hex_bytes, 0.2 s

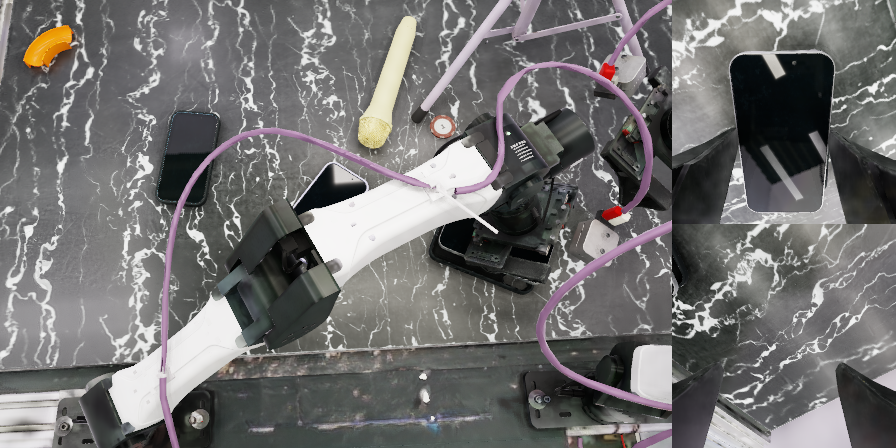R 375 668 294, -27 94 19, 59 0 81, 89. L 220 747 220, 43 87 -23, -43 -3 -90, 72. Camera 798, -1 95 32, 100 1 0

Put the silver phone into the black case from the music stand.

8008008008008008000147F97FA8017FF80F7FCA85
